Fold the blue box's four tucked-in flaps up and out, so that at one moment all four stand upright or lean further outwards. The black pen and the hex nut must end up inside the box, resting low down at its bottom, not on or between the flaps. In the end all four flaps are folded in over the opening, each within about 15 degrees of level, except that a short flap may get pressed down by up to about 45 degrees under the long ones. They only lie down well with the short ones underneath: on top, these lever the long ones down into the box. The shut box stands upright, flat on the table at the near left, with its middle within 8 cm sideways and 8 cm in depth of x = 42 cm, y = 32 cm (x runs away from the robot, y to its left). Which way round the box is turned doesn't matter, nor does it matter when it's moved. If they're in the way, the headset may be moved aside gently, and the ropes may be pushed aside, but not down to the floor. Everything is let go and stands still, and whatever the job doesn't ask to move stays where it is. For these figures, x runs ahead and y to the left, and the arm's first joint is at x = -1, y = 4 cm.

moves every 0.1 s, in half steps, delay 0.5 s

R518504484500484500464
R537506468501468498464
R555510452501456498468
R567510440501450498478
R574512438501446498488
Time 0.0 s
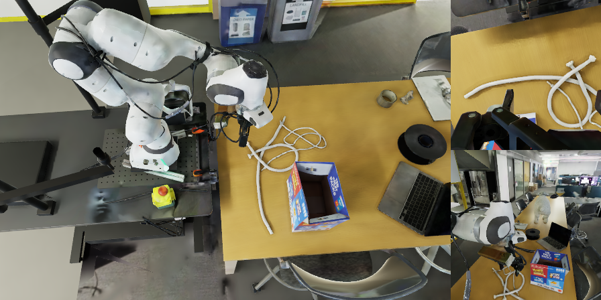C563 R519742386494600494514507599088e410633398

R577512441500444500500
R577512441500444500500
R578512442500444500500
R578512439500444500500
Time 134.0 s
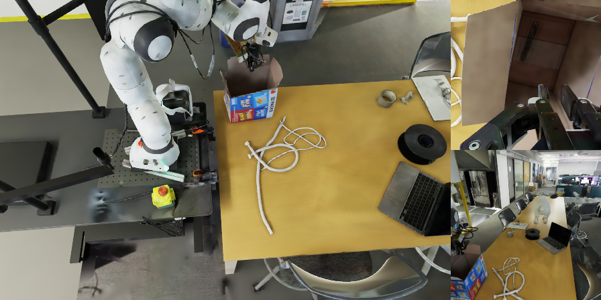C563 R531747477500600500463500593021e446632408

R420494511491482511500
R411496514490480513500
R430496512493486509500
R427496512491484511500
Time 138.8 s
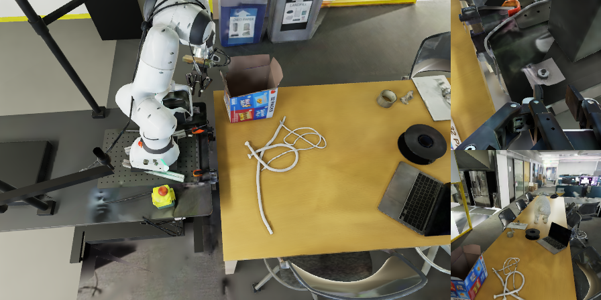C563 R465795477481570432405505532032e466656445

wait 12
R498500496
hold
hold
hold
hold
hold
hold
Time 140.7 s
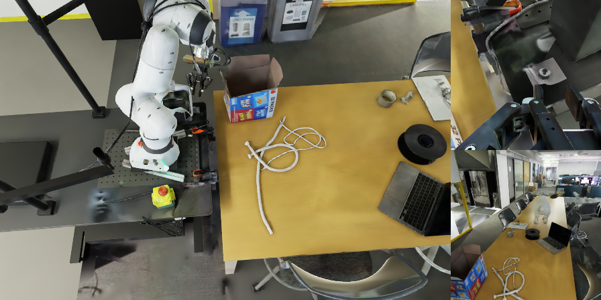C563 R466794477481570431405505532032e466656446

R497504498
R496508492
R496510489
R495514486
R497516488
R499518489
R500518487
R502514491
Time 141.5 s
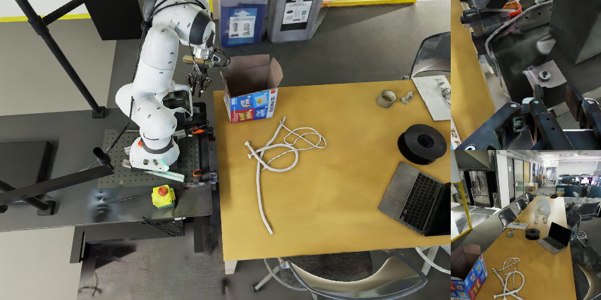C563 R465794476481570431405505531032e466655445

R503514490
R503516490
R503518490
R503518487
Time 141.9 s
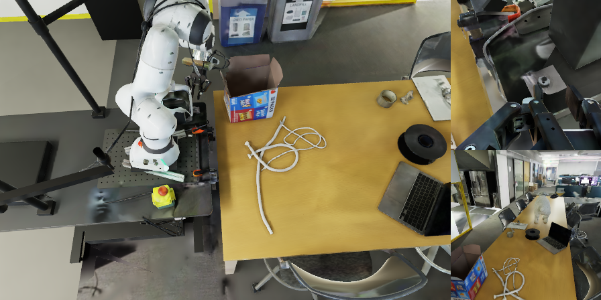C563 R464796473480569430405505531032e466655445

R504520485
R504520485
R505518486
R507516491
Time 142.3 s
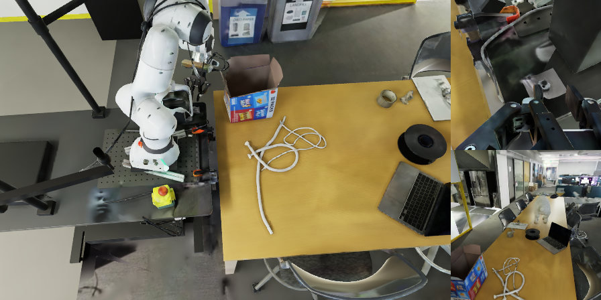C563 R463797471480569430405504531032e466655445

R507516491
R506516489
R507518488
R505520486
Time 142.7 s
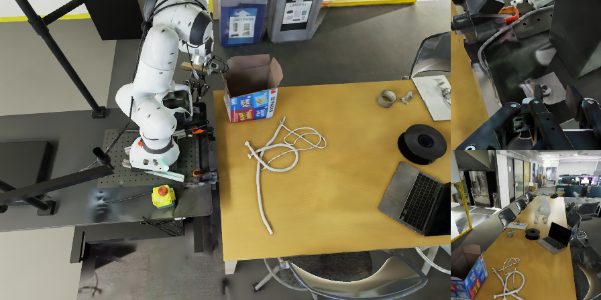C563 R462799469480569430405504531032e466655445

R505520486
R505520486
R506518489
R507520491504502495500
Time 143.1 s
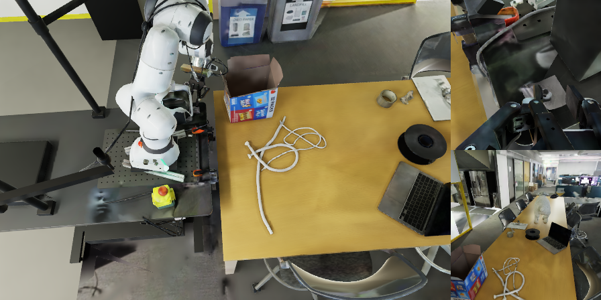C563 R462800467480569430405504531032e467655444

R508522493504502495500
R508524493504502495500
R508526496
R508530499
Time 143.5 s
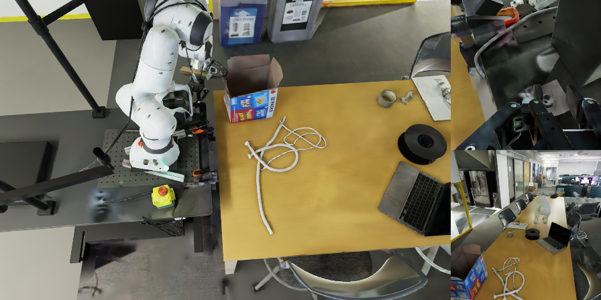C563 R461801465480569430405503531032e467655444

R507530501
R508532503
R505536504
R505534506
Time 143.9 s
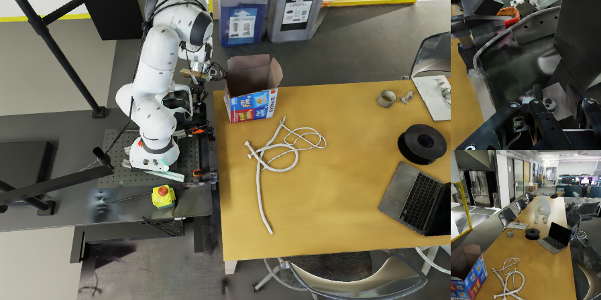C563 R461803463480569431405503531032e467655444

R505532506
R505528506
R507524508
R507524508
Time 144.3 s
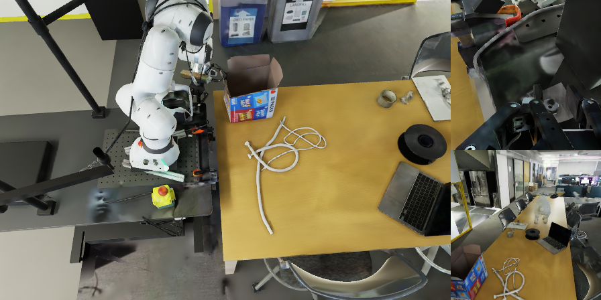C563 R461804463480570431405503531032e467655444

R507522508
R505520506
R500500500500500500500
hold
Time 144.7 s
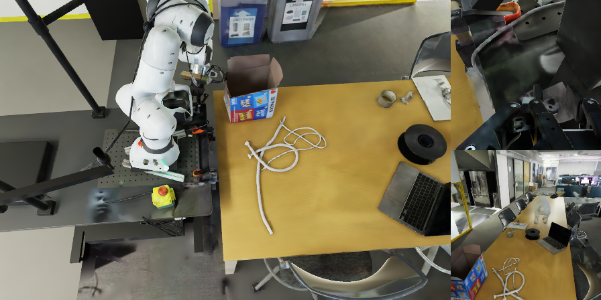C563 R461805462480570431405503531032e468656445

hold
hold
R500500500500500500468
R500500500500500500468
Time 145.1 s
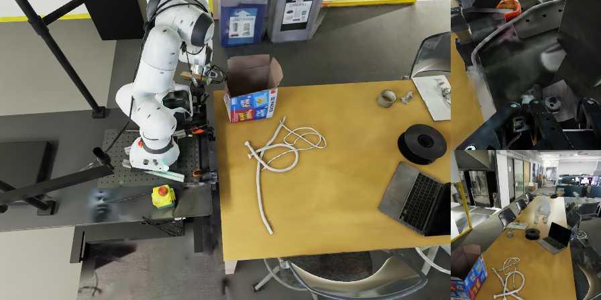C563 R461806462480570432405504531032e468656445

R500500500500500500472
R500500500500500500482
R500500500500500500483
R500500500500500500483
R500500500500500500483
hold
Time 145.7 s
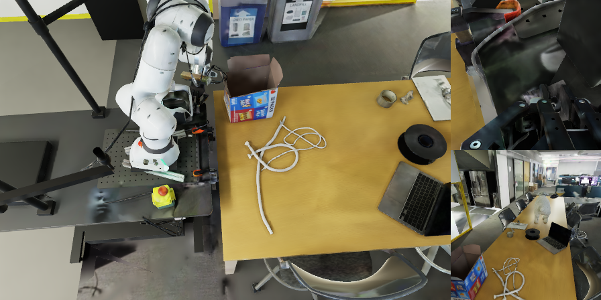C563 R461806462480570432405504531018e468656445

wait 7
R507474521
R514446541
R519416560501502498490
R520392569501504498490
R515372562508512499490
R511364551513520500490
R512352537520526498490
R513346525524530496490
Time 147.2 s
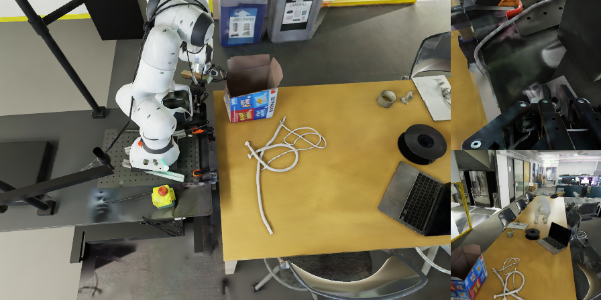C563 R463804465481571432405504531017e467656444

R514344518528532494490
R511348511529534492490
R516360505527532491490
R520372500526532490490
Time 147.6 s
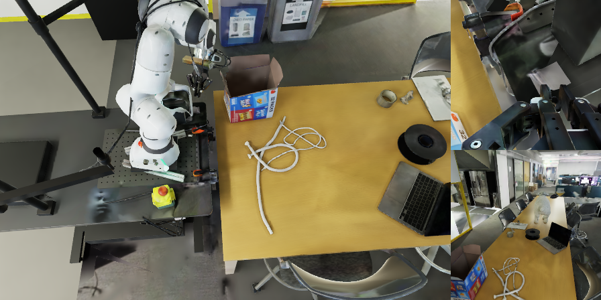C563 R467790475480575437407507537017e463649439

R532392497524532488490
R544406496524532488490
R556428493523532487490
R565444495523532487490
